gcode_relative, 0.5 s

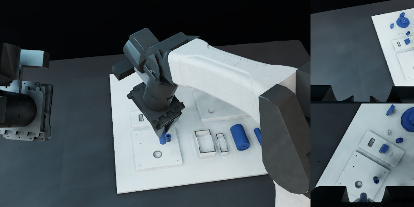R 321 -74 97, 26 14 -96, 49 -87 0, 13. L 297 169 178, 59 -16 -79, -26 -97 0, 30. Camera -112 -3 708, 64 -9 -76, -15 -99 -2

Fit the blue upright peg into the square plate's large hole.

T1 G91 G1 X4.2 Y6.3 Z-16.7 A-0.5 B0.6 C0.6 S0.0
T2 G91 G1 X0.0 Y0.0 Z0.0 A0.0 B0.0 C0.0 S29.6
